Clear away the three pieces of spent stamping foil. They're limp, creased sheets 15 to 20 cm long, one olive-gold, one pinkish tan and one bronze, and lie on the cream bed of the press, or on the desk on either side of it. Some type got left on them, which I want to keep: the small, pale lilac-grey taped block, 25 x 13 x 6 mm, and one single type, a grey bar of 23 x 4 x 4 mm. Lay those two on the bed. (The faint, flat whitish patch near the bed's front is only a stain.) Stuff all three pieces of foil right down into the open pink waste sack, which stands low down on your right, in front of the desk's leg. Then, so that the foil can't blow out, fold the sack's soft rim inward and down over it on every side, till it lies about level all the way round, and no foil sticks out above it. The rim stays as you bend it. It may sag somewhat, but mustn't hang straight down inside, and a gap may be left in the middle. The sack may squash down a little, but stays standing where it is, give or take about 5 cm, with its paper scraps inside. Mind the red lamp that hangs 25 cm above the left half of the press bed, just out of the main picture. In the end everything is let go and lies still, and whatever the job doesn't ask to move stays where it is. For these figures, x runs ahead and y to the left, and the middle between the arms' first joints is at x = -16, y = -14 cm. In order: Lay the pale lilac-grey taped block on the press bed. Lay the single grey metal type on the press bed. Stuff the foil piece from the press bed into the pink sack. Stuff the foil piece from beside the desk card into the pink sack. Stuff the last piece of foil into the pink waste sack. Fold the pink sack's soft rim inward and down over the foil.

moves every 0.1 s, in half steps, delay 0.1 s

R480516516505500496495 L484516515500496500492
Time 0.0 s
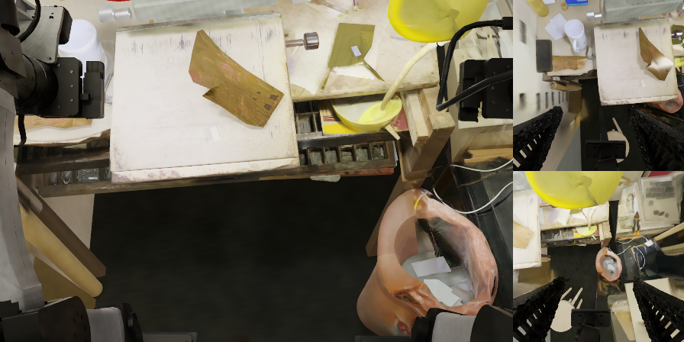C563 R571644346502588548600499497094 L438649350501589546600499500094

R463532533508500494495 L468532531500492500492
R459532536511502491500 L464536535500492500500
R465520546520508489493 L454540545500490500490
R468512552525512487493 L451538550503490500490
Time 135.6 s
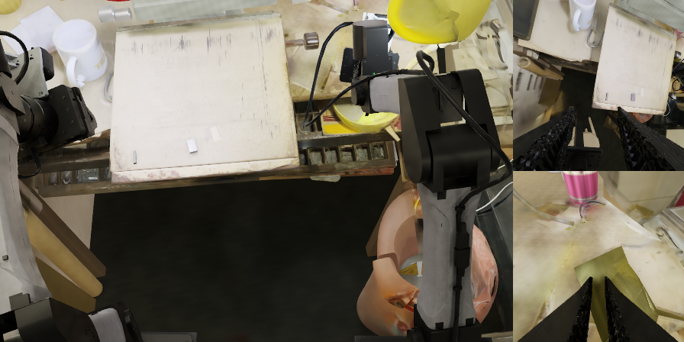C563 R550717425517560578598497481019 L435665349513588545593474525058

R464442488497492500500
R462426492501492502500
R462408500506492501500
R461408509511492504500
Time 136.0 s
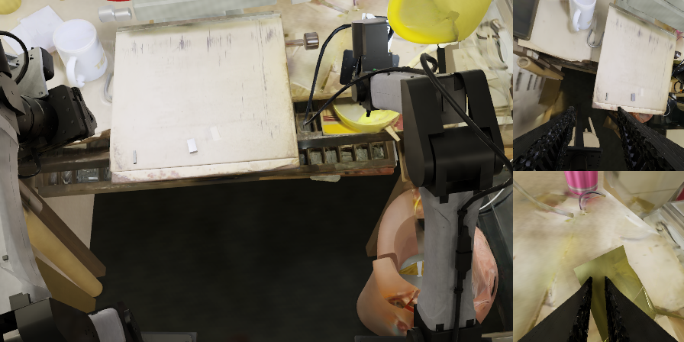C563 R550717421517565574598495481019 L435665349513588545593474525058

R463410518515494503500
R463410528521494504500
R461410532524492504500
R463408533524492504500
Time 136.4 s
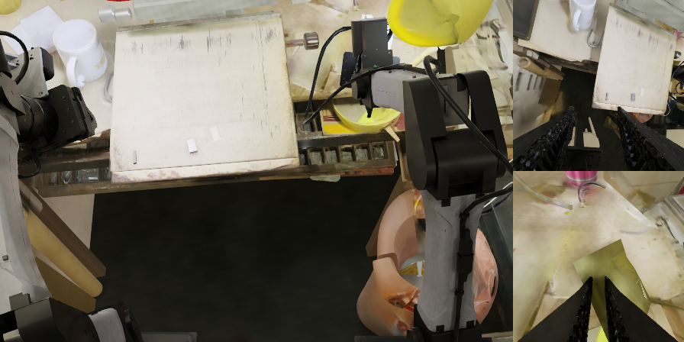C563 R550717418517569570598494482019 L435665349513588545593474525058

R463408533524492504500
R465412533524494504500
R476418537527496504500
R491432533524498504500
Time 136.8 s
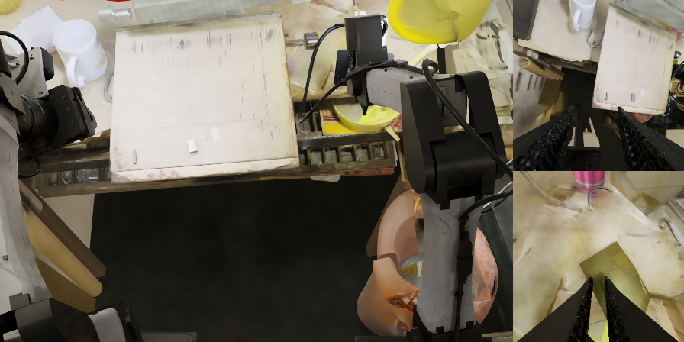C563 R546713419515568572599495484019 L435665349513588545593474525058

R500456526517500502500
R502478519511500501500
R503490513508500501500
R504496507
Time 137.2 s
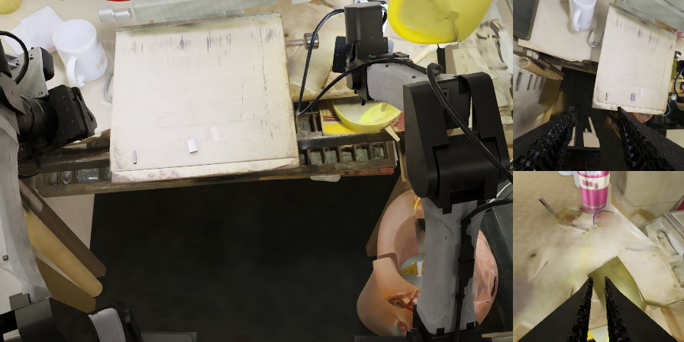C563 R544707421514563576599497485019 L435665349513588545593474525058

R501500504
R502506499
R500508497
R502510496
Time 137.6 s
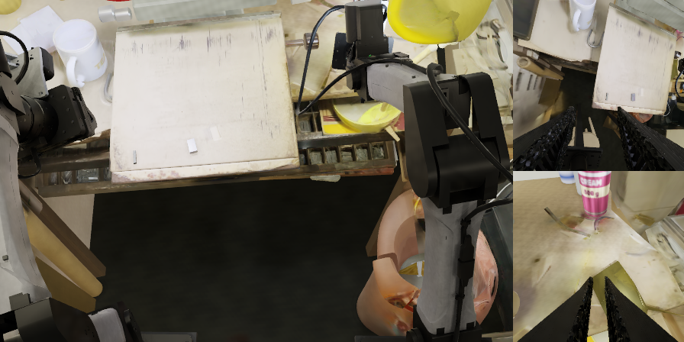C563 R544705423513561578599498485019 L435665349513588545593474525058

R502510496
R502510496
R501510494
R501510494
R501510494
R502510496
R502510496
R502510496
R501510494
R499510496
R500508497
R502504499
R502504499
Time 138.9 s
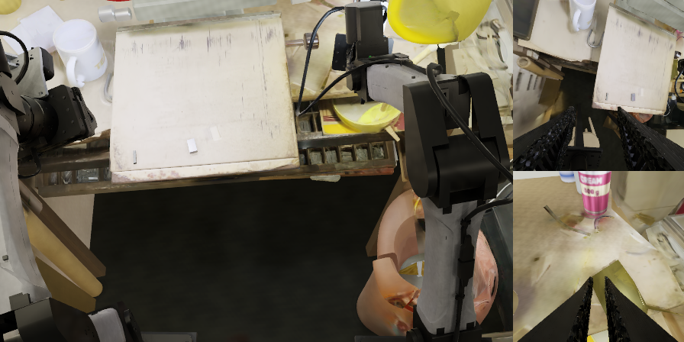C563 R544705422513561578599498485019 L435665349513588545593474525058

R500504484496494485500
R500506472496486473500
R502504462496480460500
R504482463502478455500
R500458472508476452500
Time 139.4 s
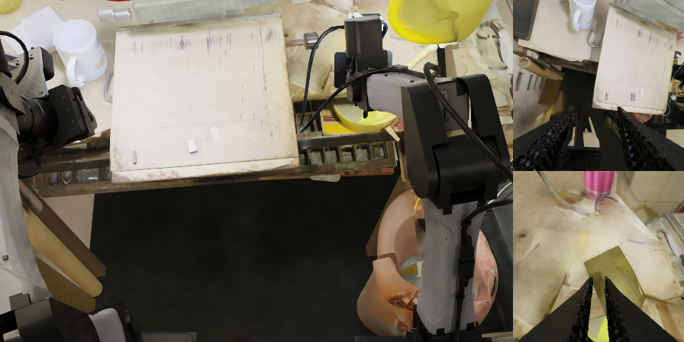C563 R545713416514566574599486494019 L435665349513588545593474525059

R499446477512474451500
R502450477512476451500
R504458476511476450500
R504464476508476450505
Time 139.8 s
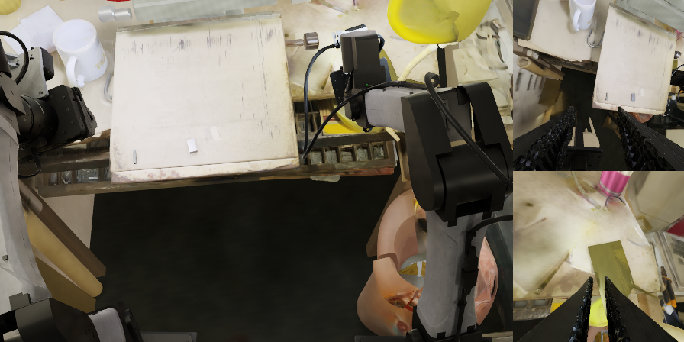C563 R544713409517564575593465509019 L435665349513588545593474525059

R504464476508476450505
R505462478509476448505
R507462477511476450500
R505464478511476450500
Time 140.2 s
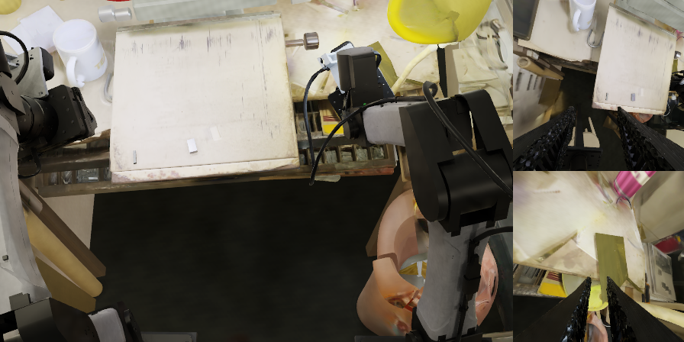C563 R545715403519562576582447522024 L435665349513588545593474525059

R506466479509476451500
R506466482509476451505
R506466482509476451505
R509468482511476450506
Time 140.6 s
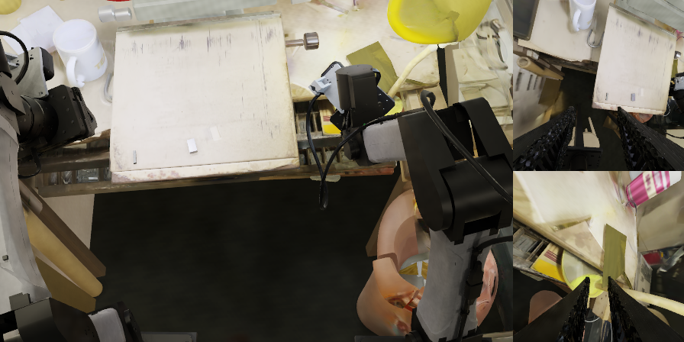C563 R546716396521558578563431535027 L435665349513588545593474525059

R507470484511476450500
R506466495512484464500
R506464498512486467500
R506462501513488471500
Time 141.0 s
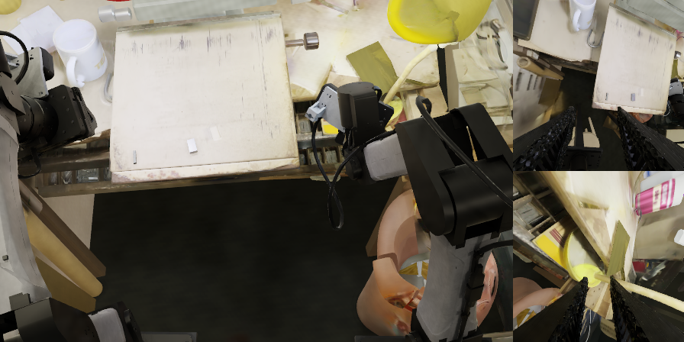C563 R547719391522555581539419544033 L435665349513588545593474525059

R507468496512488470500
R506468501511492478500
R504468502512492480507
R506470501511492478507
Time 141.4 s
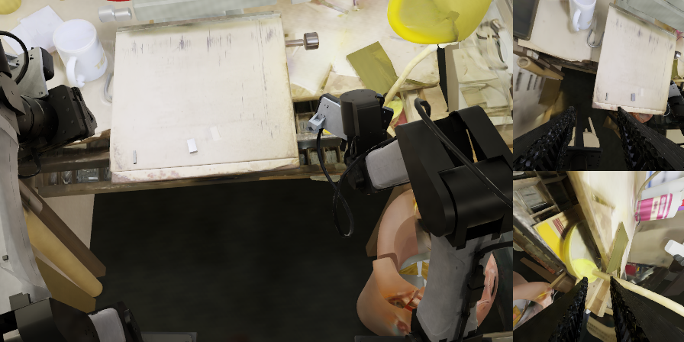C563 R549719389522552582524415547034 L435665349513588545593474525059

R507474496509490477500
R507476496509492477500
R506472501510496484500
R504470507511500491500
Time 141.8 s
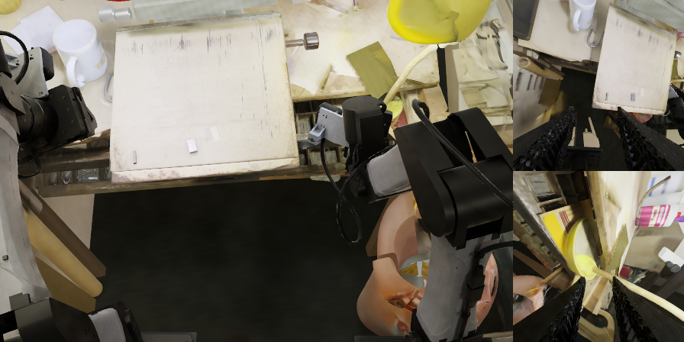C563 R550720387522550584512413548039 L435665349513588545593474525059

R503470510512502496500
R504472507512504498500
R504474507510504500500
R504478505507506499500
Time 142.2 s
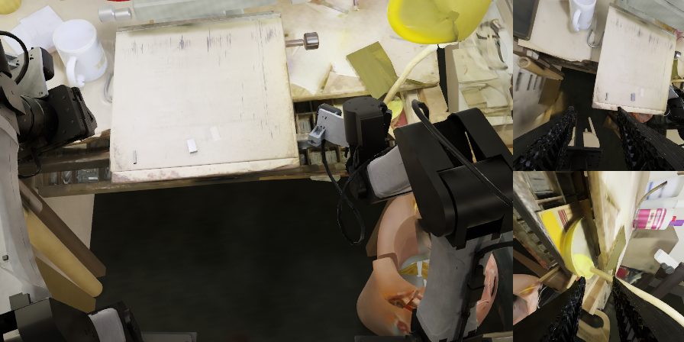C563 R550719387522548585509412547039 L435665349513588545593474525059

R504480505507504499500
R501482504506504501500
R500488503
R498494501
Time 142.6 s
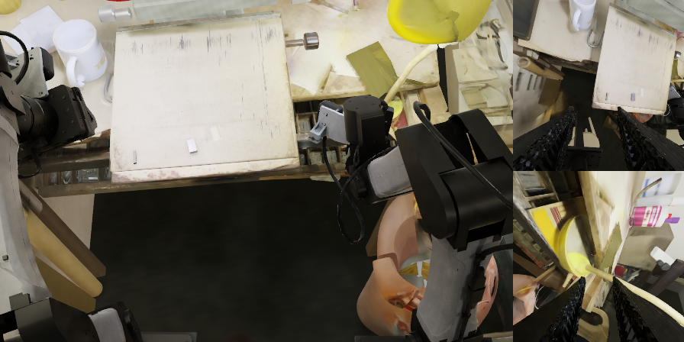C563 R550717388524546586509411545039 L435665349513588545593474525059

hold
hold
hold
R503506516510500500500
R504510530517500496500
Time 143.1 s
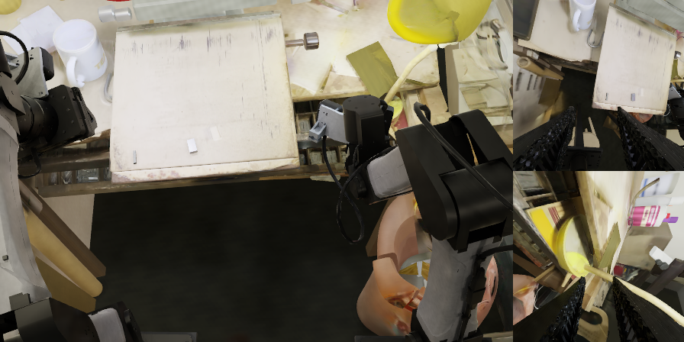C563 R550716388524545586510411544039 L435665349513588545593474525059

R507518541519500495496
R512532540515500493500
R509518536513500494500
R510506538512500496500
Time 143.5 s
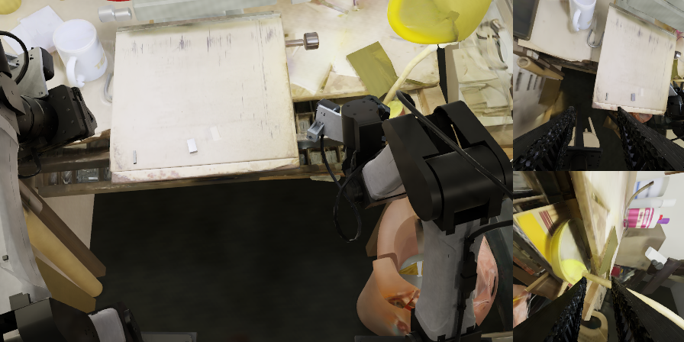C563 R550718392524538589509408537036 L435665349513588545593474525059

R513506535507500496500
R515516531
R515524521
R511530520495498497500
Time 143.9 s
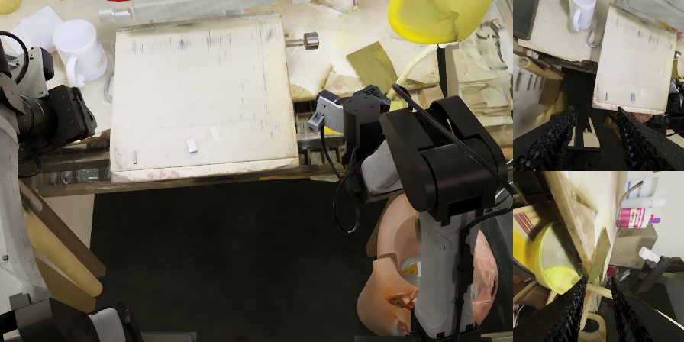C563 R550716396524532591509405531036 L435665349513588545593474525059

R509530521495498497500
R509532524495498497500
R509536521493498495500
R507536515492496496494
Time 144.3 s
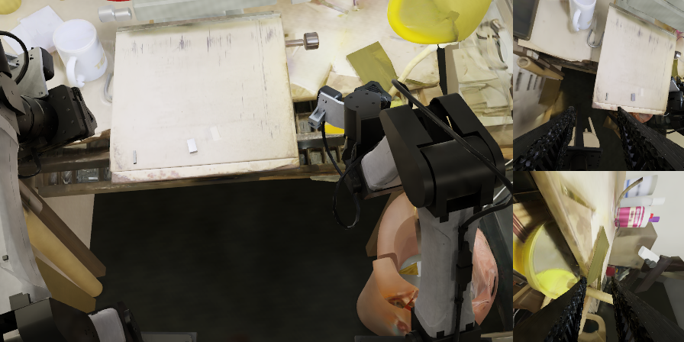C563 R551716398525531592509405530036 L435665349513588545593474525059

R508534509492496496494
R506534508493496498500
R505534509493496498500
R504534507493496498500
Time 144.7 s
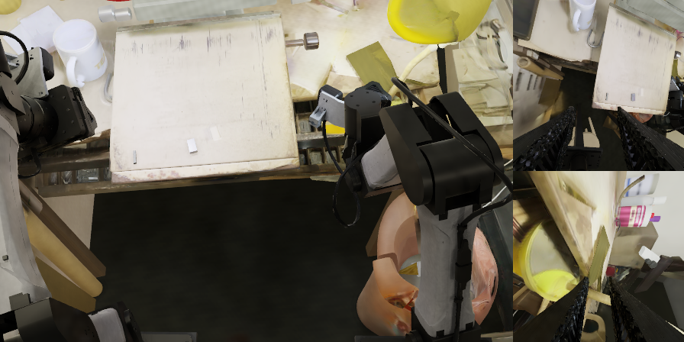C563 R551716399526531591508405530030 L435665349513588545593474525059

R504532507493496498500
R502524506493496498494
R501512504497496500494
R498504504499498498492
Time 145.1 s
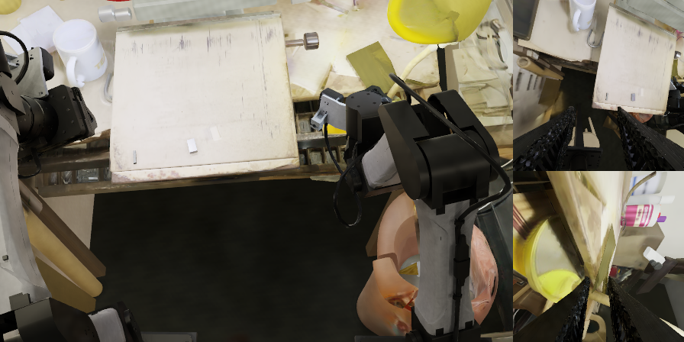C563 R552720400525533591507406533026 L435665349513588545593474525059

R497506500499498498495
R499504498
hold
hold
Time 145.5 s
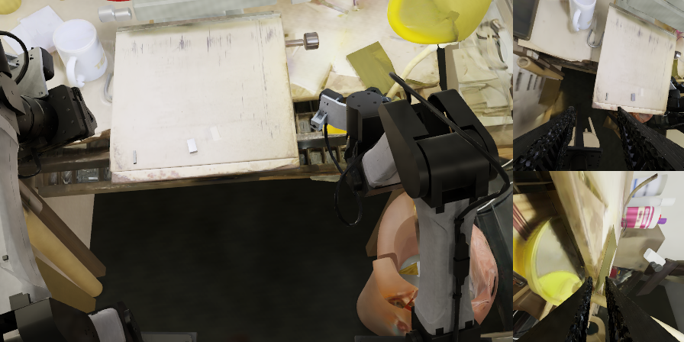C563 R552720400525534591506406533020 L435665349513588545593474525059

hold
R500500500500502500494
R500500500500502500494
R500500500500500500492
R499500498501500502495
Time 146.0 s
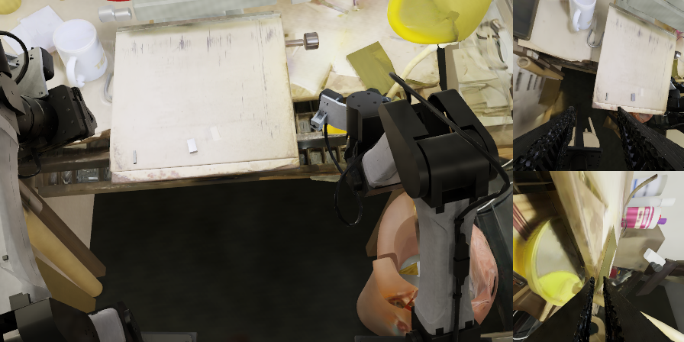C563 R552720400525534591506406533015 L435665349513588545593474525059

hold
hold
hold
hold
hold
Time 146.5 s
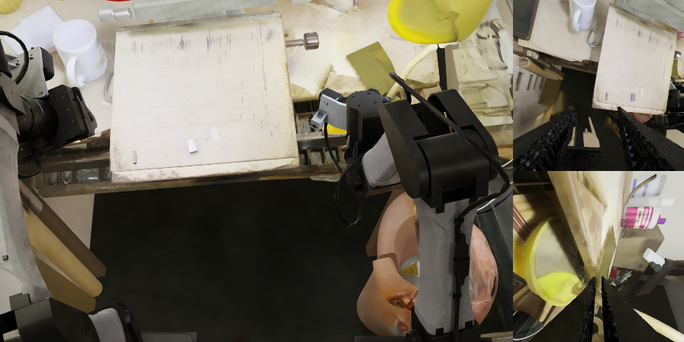C563 R552720400524533591506406533010 L435665349513588545593474525059

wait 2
R500504497
R500504497
R500504497498500501495
R500504497498500501495
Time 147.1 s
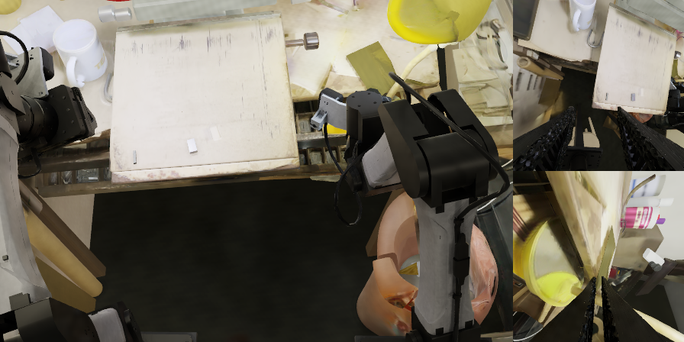C563 R552720400524533591507406533010 L435665349513588545593474525059

R500502497497500500495
hold
hold
hold
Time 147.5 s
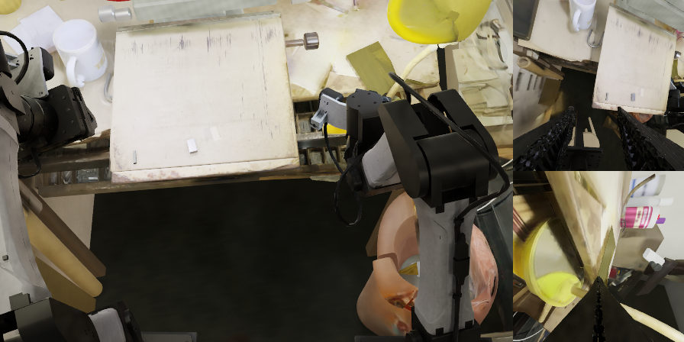C563 R552720400524533591507406532000 L435665349513588545593474525059

hold
R502502499497500500504
hold
hold
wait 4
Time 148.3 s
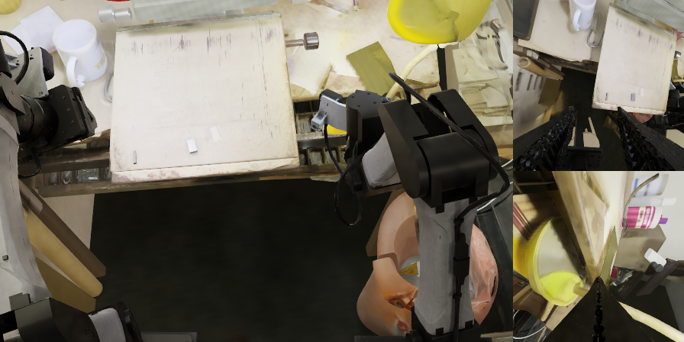C563 R552721400525535591507406534000 L435665349513588545593474525059

R498494501
R498494501
R498494501
R500494503
R500494503
R500494503
R498494501
R498494501
R500494503
R501494502
R500494503
R498494501
R498494501
R501496502
R501496502
hold
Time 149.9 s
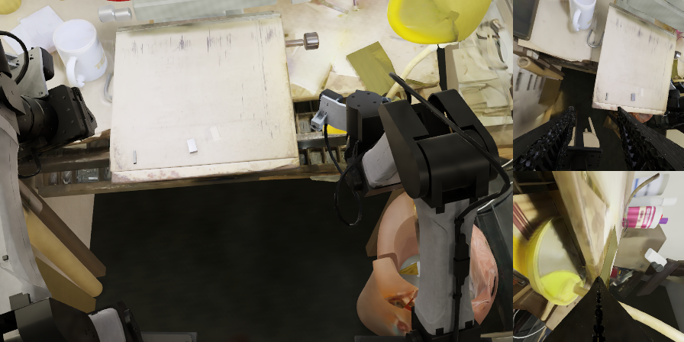C563 R552721400525535591507406534000 L435665349513588545593474525059

hold
R500498500502500499516
R500498500502500499516
R498500501502500499511
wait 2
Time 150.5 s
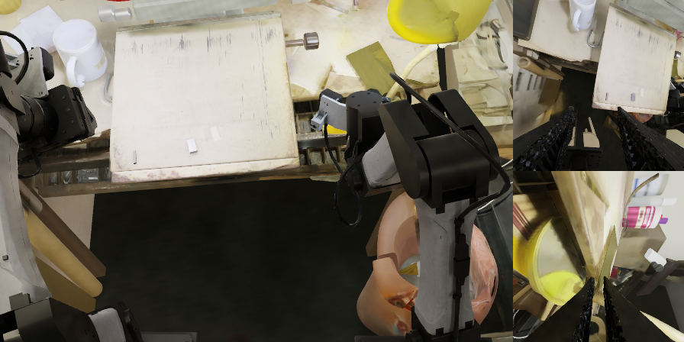C563 R552721400525535591507406534016 L435665349513588545593474525059

hold
R501500502503500500512
R501500502502500499512
R500500500500500500506
hold
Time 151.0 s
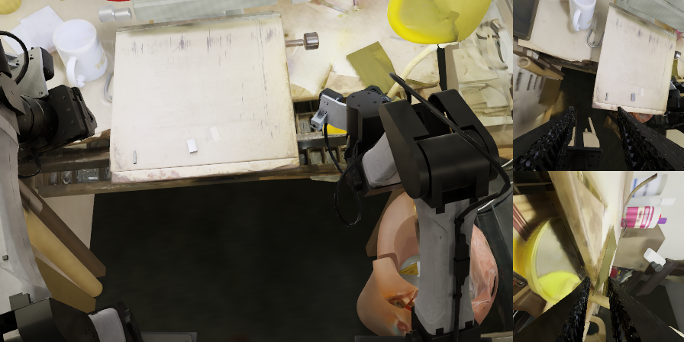C563 R552720400525534591507406533027 L435665349513588545593474525059

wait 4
R504502505
R508502509
R507502512
R510500518
R512500521
R509502521
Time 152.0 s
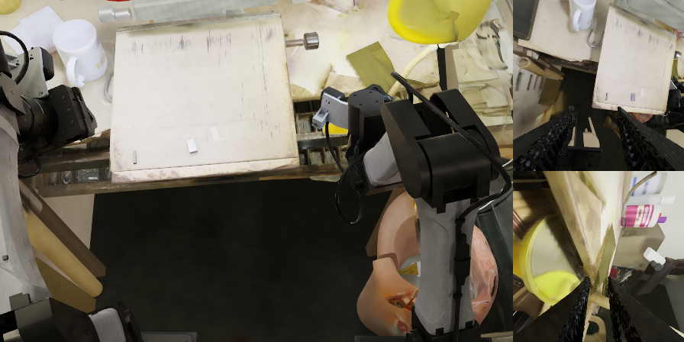C563 R553720401525533591507406532027 L435665349513588545593474525059

R507510515
R505514509
R502518506495498497494
R504518505495500497494
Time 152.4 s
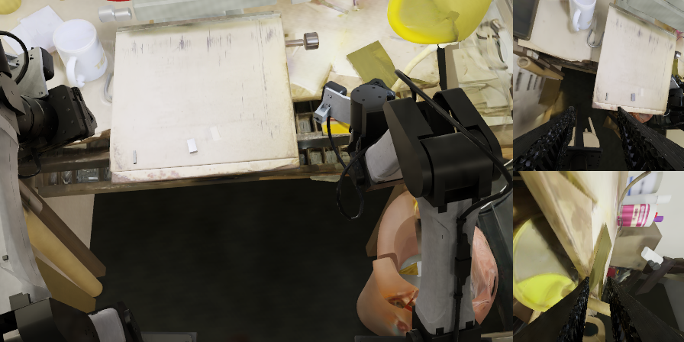C563 R554718403525532591508405531026 L435665349513588545593474525059

R504518505493500498495
R504518505
R504520505
R504522499493500498500
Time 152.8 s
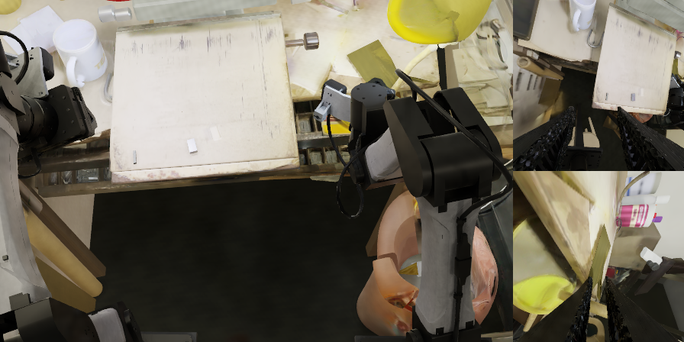C563 R554718404525531592508405530020 L435665349513588545593474525059

R502520496493500498494
R500512497497500500494
R499504498498500501492
R499500498500500500495
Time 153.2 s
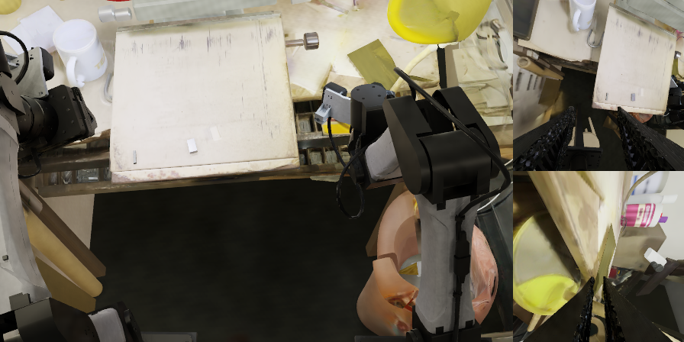C563 R554720403525534591507406533014 L435665349513588545593474525059

hold
hold
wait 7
R500498500501498502495
R500498500501500502495
